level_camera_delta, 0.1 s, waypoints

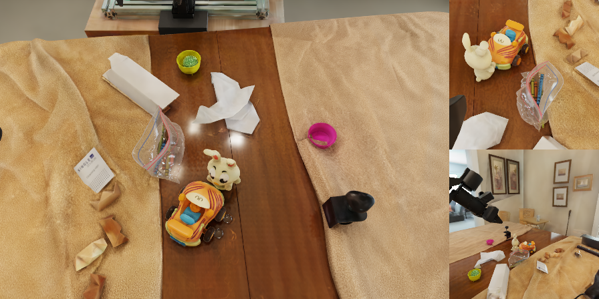R -116 300 416, 2 63 -77, -100 2 -1, 86. Camera 586, 0 89 45, 100 0 0

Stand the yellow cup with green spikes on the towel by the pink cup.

R505525512
